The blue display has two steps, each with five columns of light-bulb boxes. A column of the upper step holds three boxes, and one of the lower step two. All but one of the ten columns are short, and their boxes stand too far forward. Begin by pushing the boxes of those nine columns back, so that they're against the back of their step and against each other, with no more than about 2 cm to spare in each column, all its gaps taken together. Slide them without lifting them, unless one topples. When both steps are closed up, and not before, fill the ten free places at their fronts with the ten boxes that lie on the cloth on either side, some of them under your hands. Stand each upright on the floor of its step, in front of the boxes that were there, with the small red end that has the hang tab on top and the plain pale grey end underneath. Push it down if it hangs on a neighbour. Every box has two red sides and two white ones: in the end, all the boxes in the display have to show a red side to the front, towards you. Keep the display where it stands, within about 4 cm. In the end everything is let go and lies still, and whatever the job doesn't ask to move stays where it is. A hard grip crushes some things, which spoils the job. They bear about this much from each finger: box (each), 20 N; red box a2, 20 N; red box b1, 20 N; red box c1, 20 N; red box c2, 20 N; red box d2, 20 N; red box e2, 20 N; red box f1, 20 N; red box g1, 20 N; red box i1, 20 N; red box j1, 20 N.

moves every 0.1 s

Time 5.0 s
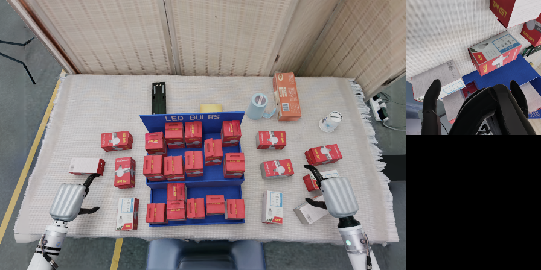C567 R584679280434567534487446583102e618614202 L409694277563572528507459591102e383615204

R496500501501498497460 L504499501501502502460
R492501501501496495460 L507498501501505505460
R481502502502490489482 L517496503503511511481
R473503502503486484500 L524495504504516515500
R463502503506481479500 L533493504506521519500
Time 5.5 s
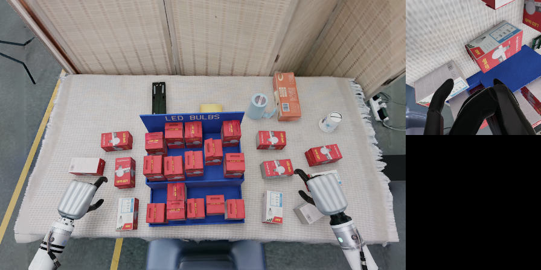C567 R575680281445578528464447577059e618613207 L417693278552582522531458585060e384613208

R458504503508478476500 L536492504508524523500
R455504502508477475500 L539492503509526523500
R456505501509477475500 L538493503510526524500
R457505500510476476500 L538493502511526524500
R459507499511475476500 L537493501511526523500
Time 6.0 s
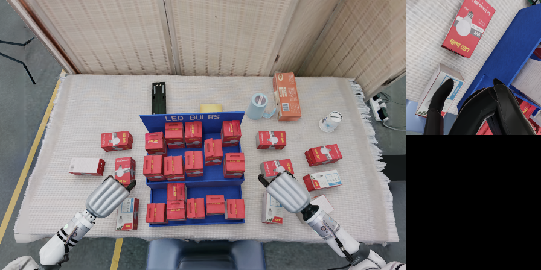C567 R554683283474593526417465543059e614608220 L436689280522595522580470552060e386607219

R460507499512475476500 L535494501512527522500
R461507499512475476500 L534495502513527522500
R465506501511477479500 L531495503513524521500
R469506503511479481500 L528496504512522518500
R480505506508486487500 L518498507508515512500
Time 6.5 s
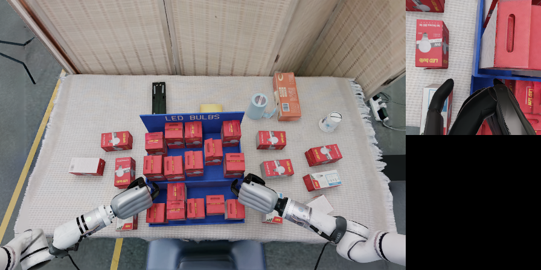C567 R536686284497592540400495502059e606603233 L452686281501592539599495509059e391600229

R490503509504492493500 L510499510505509507500
R496502516502497497500 L502499517502504504500
R497501519 L500499522
R498500523 L500500524
R497499525 L501500524
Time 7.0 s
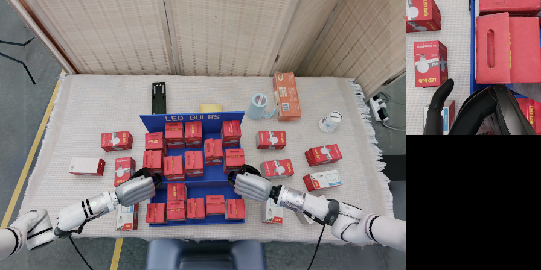C567 R535687293499591542400500498059e602602238 L452686291498591541600500503059e395599234

R497498524 L502499524
R497499523 L502498524
R497499519 L501499519
R497500514 L502499515
R498501509 L502500509
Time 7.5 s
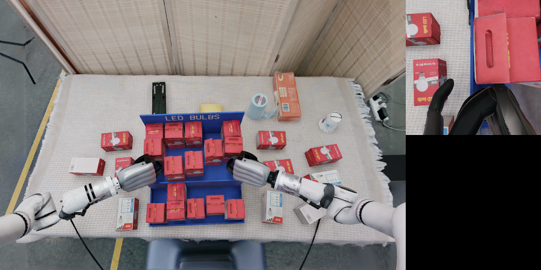C567 R534686303499591542400500498059e597603242 L452686300499591542600500503059e399600238

R499501505 L502499506
R499501502 L500499504
L500499503
R500496493 L500495496
R500492486 L500491488
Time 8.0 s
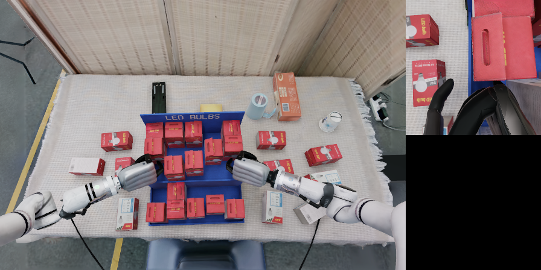C567 R534685302499591543400500497059e597603242 L453685299499591542600500502059e399600238

R501494490 L499494491
R502498499 L497499498
hold
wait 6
R500500494 L499500496
R500499489500499501500 L499500491501500499500
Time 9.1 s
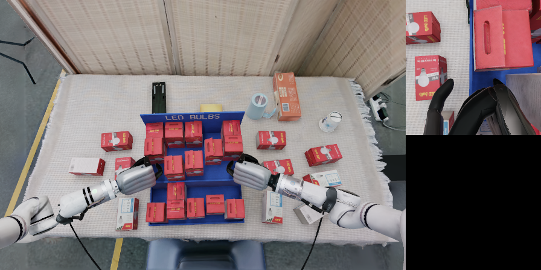C567 R534684299499590543400500497059e600601240 L452684297499591542600500503059e397598236

R498500473500497504500 L498500479501501498500
R498500462500496505500 L499500468500503497500
R497501447499496505500 L502500452500504495500
R497499441499496506500 L505500442500505494500
R497499437498495507500 L508498436499505493500
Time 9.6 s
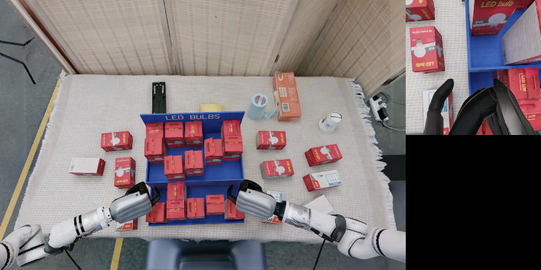C567 R532684276488589543401491490059e606604233 L453684275508590543600493497059e391600229

R497497439499495506500 L510495438500505493500
R497499450499497505500 L509497449500504494500
R498502460499498503500 L507500460500503496500
R499507469 L505504469
R499510473 L504508474
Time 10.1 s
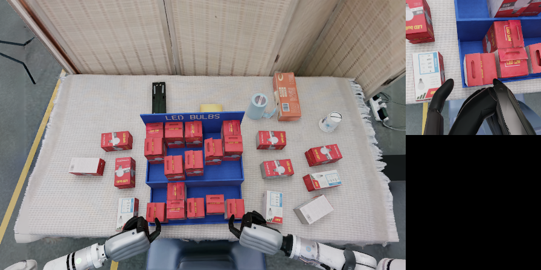C567 R532685256482588543402486486059e611609224 L456684253516589544599487492059e386605220

R500516480499502499500 L502515480499498501500
R501521483499503497500 L501520483499498502500
R502529487498504496500 L499529487498496504500
R503534490498505494500 L498535491498495506500
R504533495499505494500 L498534495498495506500
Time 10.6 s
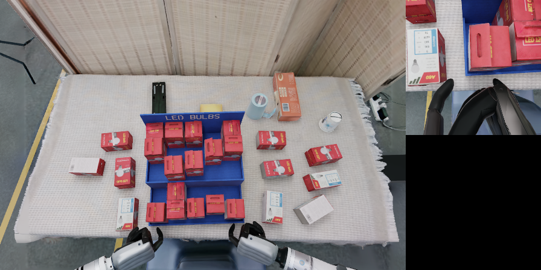C567 R534696250490590543401493492059e612616219 L455695247508590543600493497059e386613215

R503529498499505495500 L498530499499496505500
R501520502499504496500 L498522502499497504500
R500513502499502498500 L499515503499498503500
R499507505 L500508506
R499505507500501500500 L500505508
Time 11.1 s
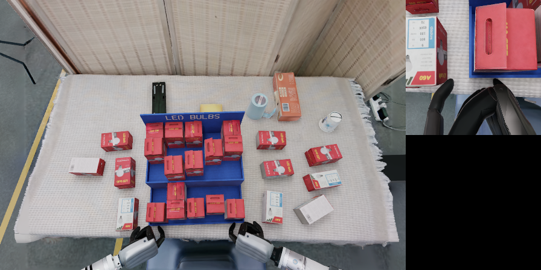C567 R535706251499591542400500498059e611622217 L454706249499591542600500502059e387619213

R497501510 L500502511
R497500511 L500501512
R497499512 L501500513
R497500513 L501500515
R497500516 L500500518
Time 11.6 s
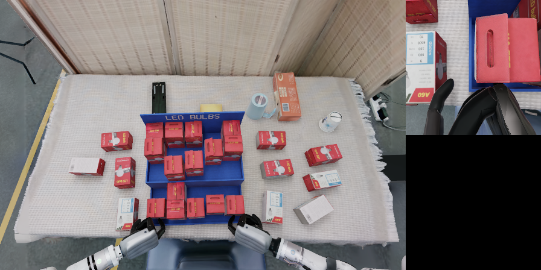C567 R535707258499591542400500498059e609622220 L454706255499591542600500502059e388619217

R497499519 L500500521
R497499521 L500500523
R497499522 L500500524
R496499519 L501500520
R496499515 L501500516
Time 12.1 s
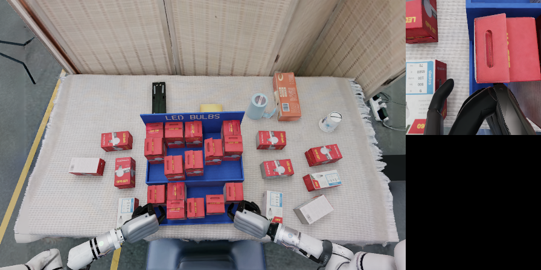C567 R535706268499591542400500498059e607621225 L453706266499591542600500502059e391618222

R497500509 L501500510
R497499506 L501500507
R497499503 L501500504
R498499502 L501499503
R498495494 L501495496
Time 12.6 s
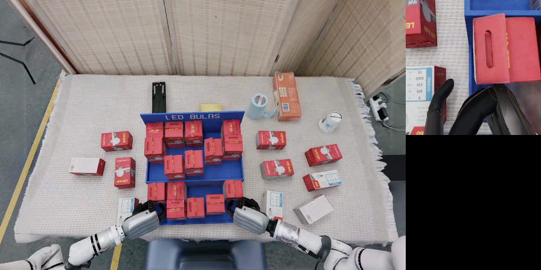C567 R535706269499590543400500498059e606621226 L454706267499591542600500502059e391618223

R498491487 L501491489
R499494489 L500495490
R501499496 L499500496
hold
R499501498
R499501498
R499500498
hold
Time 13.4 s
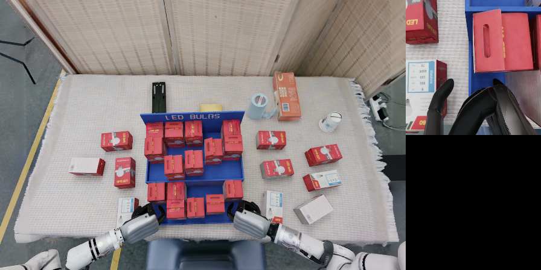C567 R535704267499590543400500498059e608620225 L454704265499591542600500502059e390616222

hold
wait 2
R501501497 L498495499
R502501495500499499500 L497491499500499499500
R500502488500499498500 L496481498501499497500
R499503483501499498500 L496472498502499495500
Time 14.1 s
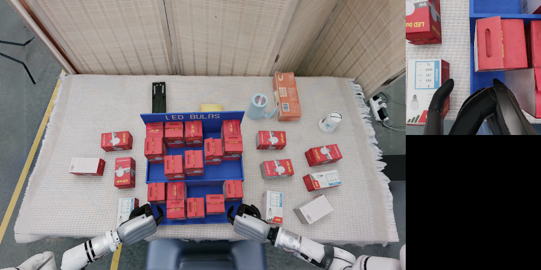C567 R535705263500590544400502496059e608620224 L453699264502590543600497503059e389612222

R489505476500499498500 L501466500502500495500
R479505473500498499500 L506464502501500495500
R461503477501499502500 L516466508502500496500
R451502484503501503500 L524471513503500497500
R442500487502502504500 L533481520502500500500
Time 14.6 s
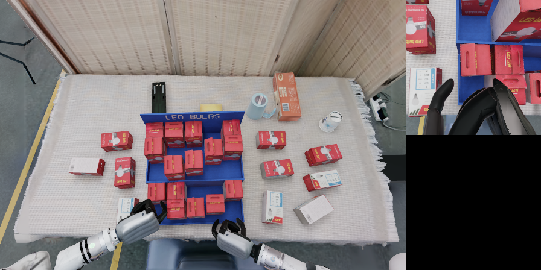C567 R518707253500588548400503495059e606630217 L461683267508589546599490502058e388604223

R440500490502503504500 L538488526
R455500496501503503500 L545499528499500504500
R472500500499502502500 L549507528498500505500
R488500511 L544512521496500504500
R494499516 L536514517495500504500
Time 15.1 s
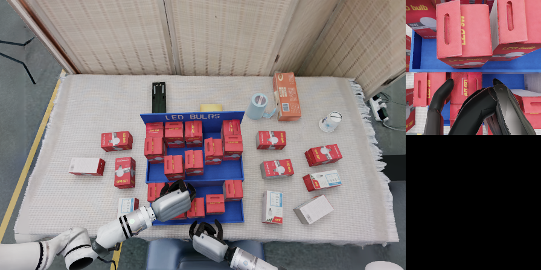C567 R502707253499587550400500497059e599641213 L482684281501589545600498502058e396607234

R498499523 L521511515496500503500
R499500525 L510505515
R500500528 L503502518
R500500528 L502500521
R500499523 L501499524
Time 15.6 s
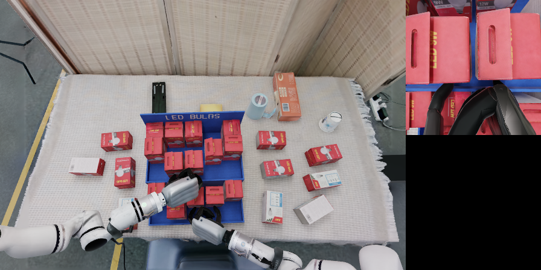C567 R502707265499587549400500497059e597639221 L485687290499591541600500503058e402608240

R501499519 L501498525
R501499513 L501498525
R501498510 L501498523
R500499506 L501498519
R501499504 L501499515
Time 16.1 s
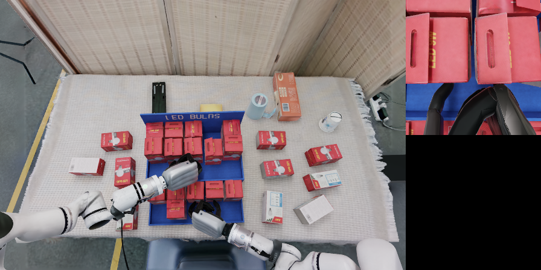C567 R501707269499587549400500497058e596638224 L485686301499591542600500503058e406606244

R502495497 L502499510
R502491490 L502499506
R501494492 L501498504
R501499499 L500498504
R501500502 L500494496
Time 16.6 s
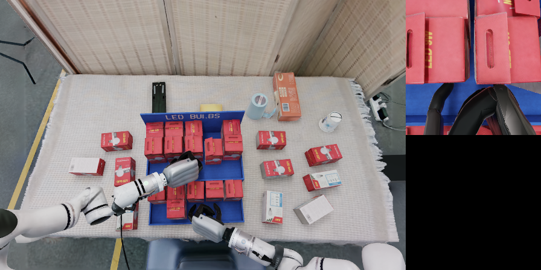C567 R502705266499587550400500497058e598638222 L486686302499591542600500502058e408605245

R501500502 L500490489
R501500502 L500494491
L498499498
hold
hold
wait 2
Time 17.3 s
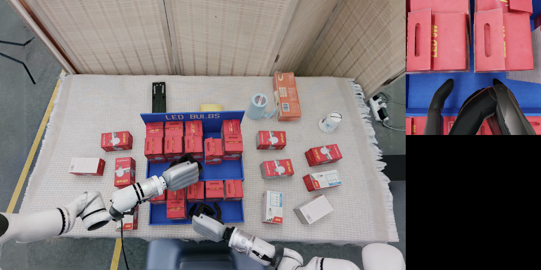C567 R502705266499587550400500497058e598637222 L486684300499591542600500502058e405604243

R503496500 L496500497501500499531
R506493500 L493499493501500499531
R509488500501500501500 L484499483503501498516
R510485500 L477497477505501497505
R506475497499500505540 L468498468505500496500
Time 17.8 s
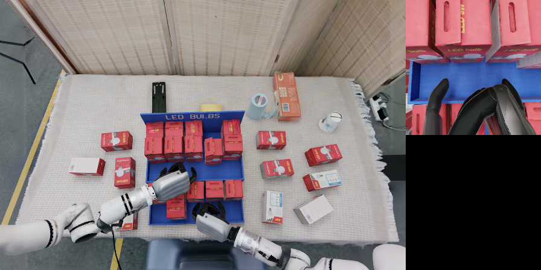C567 R505699266497587550400498498065e601634222 L478683292502588547600496501081e399606237

R503466496498501508540 L465495463506500495500
R497462499499502512527 L461498460507500496500
R494462503498502514512 L462499460507500497500
R493467513497503514507 L461503460507499498500
R493473521497504514500 L461506461507498499500
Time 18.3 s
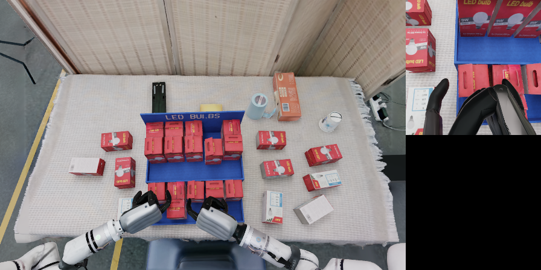C567 R503682269479587545403475504096e604629223 L458684272506581558600491502081e388609221

R493481535495507515500 L461513461505498500500
R492486545494508517500 L462517461505499501500
R491490554493509518500 L465521463504499503500
R491493556492509519500 L469523465503499503500
R492494552494507515500 L475521472502499503500
